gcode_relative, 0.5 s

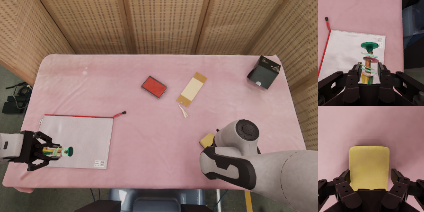R 365 -283 27, -1 0 -100, -68 73 1, 74. L 294 365 168, 5 -46 -88, -99 -11 0, 31. Camera 237 -19 870, 35 0 -94, 4 -100 2

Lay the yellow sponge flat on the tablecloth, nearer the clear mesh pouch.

T1 G91 G1 X1.3 Y-0.3 Z0.4 A0.1 B0.1 C0.0 S85.0
T2 G91 G1 X0.0 Y0.0 Z0.0 A0.0 B0.0 C0.0 S30.9
